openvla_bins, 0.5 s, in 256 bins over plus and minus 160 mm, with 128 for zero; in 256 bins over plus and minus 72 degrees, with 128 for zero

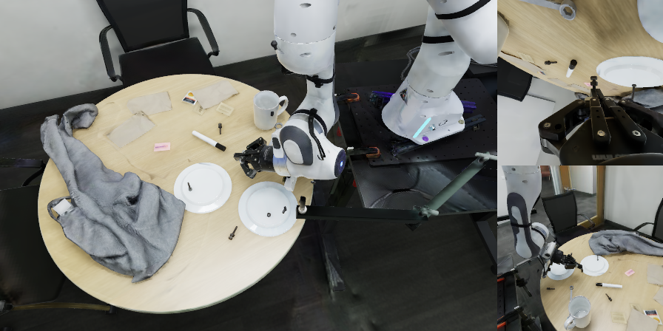R -30 -28 995, -72 -7 69, -33 91 -26, 5. Camera 925, 0 -53 -85

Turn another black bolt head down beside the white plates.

128 138 144 113 124 144 0
